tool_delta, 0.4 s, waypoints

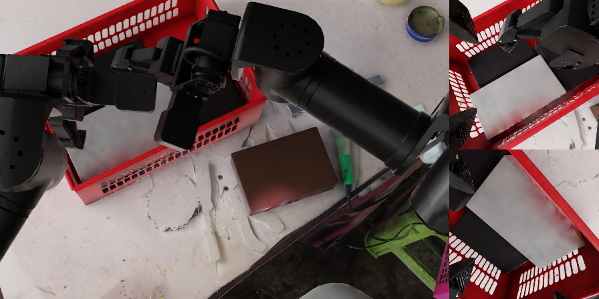R -125 975 417, -46 87 18, -85 -49 19, 92. L -204 909 366, 3 96 28, -10 28 -95, 92. Camera 1063, 0 95 30, 100 0 0

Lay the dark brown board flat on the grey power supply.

R499503484500501501500 L496496489502501501500
